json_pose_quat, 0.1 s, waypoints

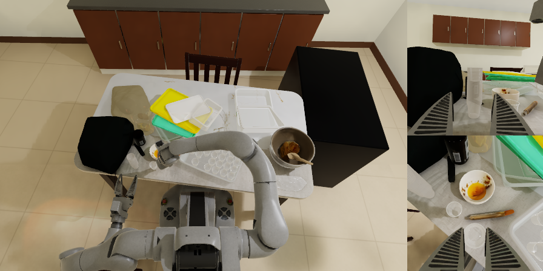R 459 182 115, 30 17 -94, 51 -86 1, 40. L 391 383 79, 99 -10 9, -10 -100 0, 75. Camera -97 4 1322, 52 -3 -85, -1 -100 3
{"right": {"position": [0.459, 0.182, 0.115], "rotation": [0.042, -0.951, -0.259, -0.167], "gripper": 0.040}, "left": {"position": [0.391, 0.383, 0.079], "rotation": [0.036, 0.674, -0.031, 0.737], "gripper": 0.075}}

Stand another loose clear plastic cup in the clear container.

{"right": {"position": [0.462, 0.183, 0.118], "rotation": [0.047, -0.949, -0.260, -0.171], "gripper": 0.039}, "left": {"position": [0.391, 0.384, 0.079], "rotation": [0.037, 0.676, -0.031, 0.735], "gripper": 0.076}}
